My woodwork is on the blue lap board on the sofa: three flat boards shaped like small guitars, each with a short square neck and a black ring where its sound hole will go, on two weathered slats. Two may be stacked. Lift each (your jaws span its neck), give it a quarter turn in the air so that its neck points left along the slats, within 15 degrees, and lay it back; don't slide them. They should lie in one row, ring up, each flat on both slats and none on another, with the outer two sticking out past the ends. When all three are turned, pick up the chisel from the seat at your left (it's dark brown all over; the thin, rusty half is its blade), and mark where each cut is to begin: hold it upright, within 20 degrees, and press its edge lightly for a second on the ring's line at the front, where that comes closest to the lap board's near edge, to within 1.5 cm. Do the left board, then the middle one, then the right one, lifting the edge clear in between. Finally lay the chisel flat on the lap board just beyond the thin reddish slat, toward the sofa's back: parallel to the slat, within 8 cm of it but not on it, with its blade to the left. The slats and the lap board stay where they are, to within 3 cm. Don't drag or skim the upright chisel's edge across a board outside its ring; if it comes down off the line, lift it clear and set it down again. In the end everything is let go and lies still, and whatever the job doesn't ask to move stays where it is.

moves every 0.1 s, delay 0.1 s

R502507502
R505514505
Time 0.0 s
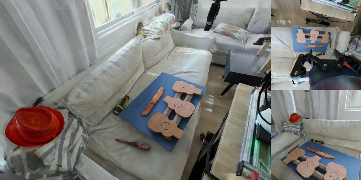C543 R584557411490599487449484416089e649456320

R509526510501500499500
R514537515
R516541516502499499500
R518544518
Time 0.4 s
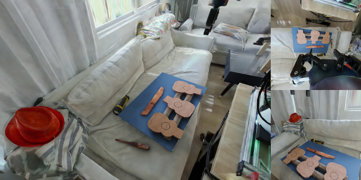C543 R586564412490599488448484416089e647456322

R518545518503498499500
R518545519503498499500
R513533514
R513533514
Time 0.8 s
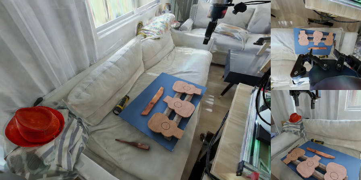C543 R591577416493599489448487415089e642456328

R512534516
R515540518502499500500
R513531515
R514534515
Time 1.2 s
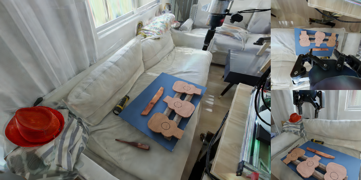C543 R594586420493599490448488415089e637457333

R513536516502499500500
R516541518
R514532515
R515534516502499499500
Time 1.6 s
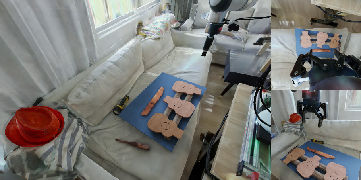C543 R597596423494599491448489415089e631459340

R515536518503499499500
R516540520503499499500
R513531517
R513534518
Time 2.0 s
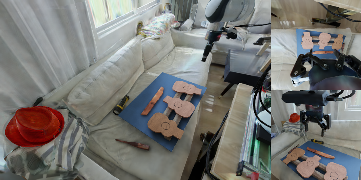C543 R601607426495600493448491415089e625462346

R512536521502498499500
R513540523503498499500
R515545524503498499500
R515549524502498499500
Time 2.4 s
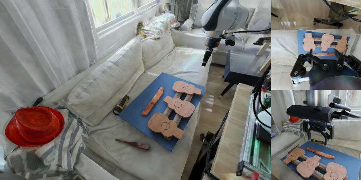C543 R606617429496600494448493415089e619466354

R515550525502498499500
R510537521
R510537521
R509537522502499500500
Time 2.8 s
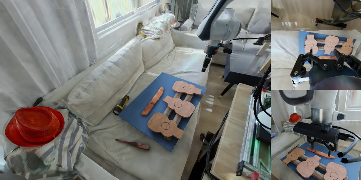C543 R610629432498600495449494414089e614474364

R510542523503499500500
R512547524503499500500
R513551523503499499500
R513552523
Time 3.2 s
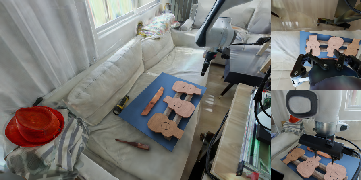C543 R614640436499600496449496414089e612482373

R508539520
R507539519
R506540520503499501500
R507544521503499501500
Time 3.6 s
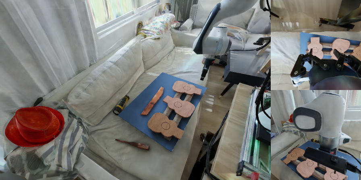C543 R617652439500600497449497414089e612491381

R506535517503499501500
R505536516
R503533515
R501531514
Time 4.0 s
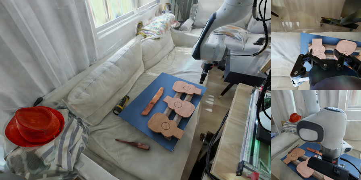C543 R619662441501600498449498414089e613500387

R501528513
R502524513
R501520512
R500517511
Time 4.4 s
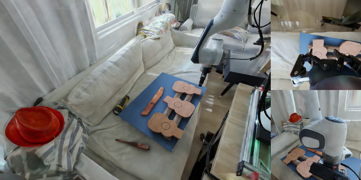C543 R620670442501600498449498414089e614506391

R499514510
R499513509
R499513509
R499513509
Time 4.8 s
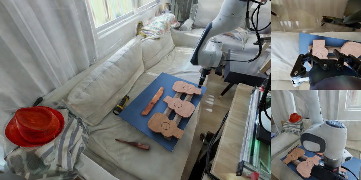C543 R620673443501600498449498414089e614510392

R500510509
R500507508
R500505508
R499503508
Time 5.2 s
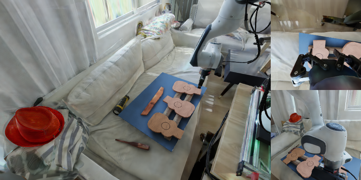C543 R620675443501600498449499414089e614512393

R499502508
R499502507
R500502506
R500502504
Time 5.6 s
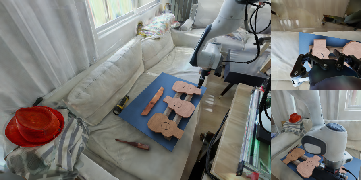C543 R620676444500600499450499414089e615512393

R500502502
hold
hold
hold
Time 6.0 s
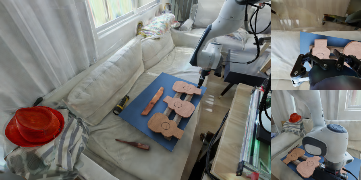C543 R620676445499600500450499414089e616513394

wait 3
R500510500
R499522501
R499532501
R499537502
R500536503
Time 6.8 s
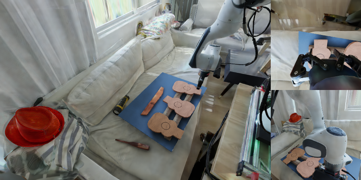C543 R620681445500600499450499413089e615517395

R501531504
R500522505
R500517505
R499513505
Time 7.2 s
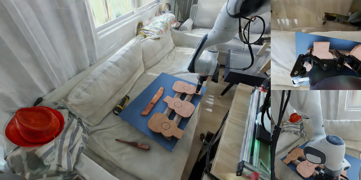C543 R620689444500600499450499413089e616525397

R499512504
R499512503
R500512502
R500512502
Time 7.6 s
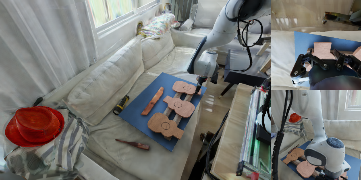C543 R620692445500600499450499413089e616528397

R500510502
R500507502
R500504502
R500502502
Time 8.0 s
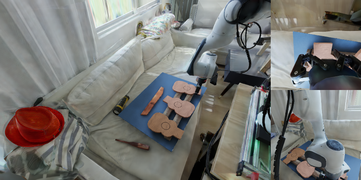C543 R620695445500600499450499414089e616530397

R500501502
hold
hold
hold
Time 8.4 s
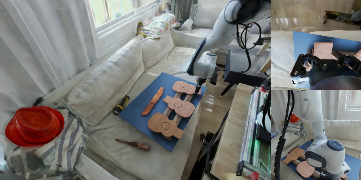C543 R620695446499600500450499414089e616530398

hold
hold
hold
R500500500500501499460
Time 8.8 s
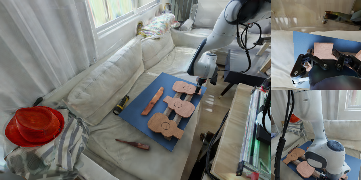C543 R620695445499600500450499413089e617531398

R500500500500501499460
R500500500500501499460
R500500500500500499460
R500500500500500499460
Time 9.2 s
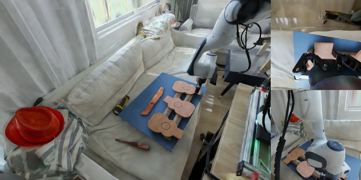C543 R620695446499600500450499414072e617531398

R500500500500500499460
R500500500500500499460
hold
hold
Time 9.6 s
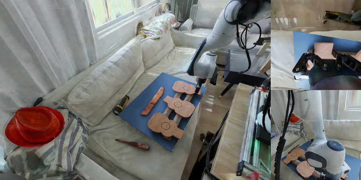C543 R620695446500600500450499414072e616531398

hold
hold
hold
hold
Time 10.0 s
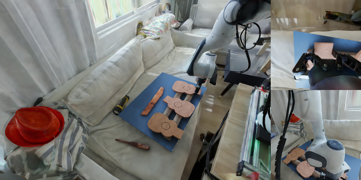C543 R620695446500600500450500414072e615530397

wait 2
R501500499
R501499499
R501497499
R501496499
R501493499
R501491499
R501486499
R501482499
R500472499
R500463499500501500490
R495455497500509501490
R490449495499516501490
R486457492499523501490
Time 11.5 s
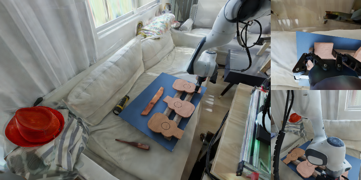C543 R619691447501600501446502416072e614527397

R484466489498526502490
R483476488498527502490
R484483488498528502490
R486486489498528502490
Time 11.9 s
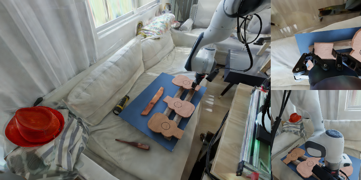C543 R615685447501600502426502432072e609522394

R486486491498529502490
R487487492498529502490
R486488494498529502490
R485488495499528502490
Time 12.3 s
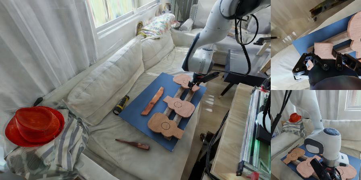C543 R611684445502600501410502457072e604522392

R485489497499528502490
R484490498499528502490
R484491498499529502490
R484493499499529502490
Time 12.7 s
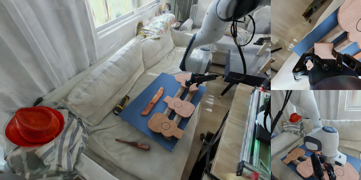C543 R607683444502600501401502484072e598522389

R485494499499529502490
R485495499500529502490
R485496499500529502490
R485497499500529502490
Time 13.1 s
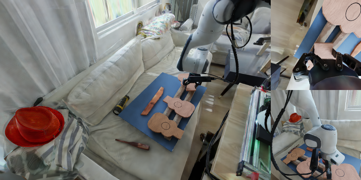C543 R602683444502600501401502513072e593522386

R485497499499529502490
R484499500499528502490
R484500500499528502490
R487505500500523502490
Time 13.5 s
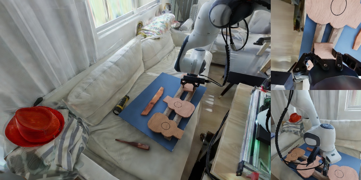C543 R598683443502600500409502541072e589523383

R490509500500518502490
R494512500499511502490
R498513502499506502490
R500512503499503502490
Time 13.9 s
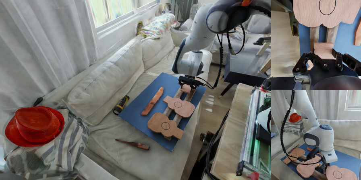C543 R595686443502600500417502555072e586527381

R500512503499502503490
R499511503499502503490
R498510503499502503490
R498508503499502503490
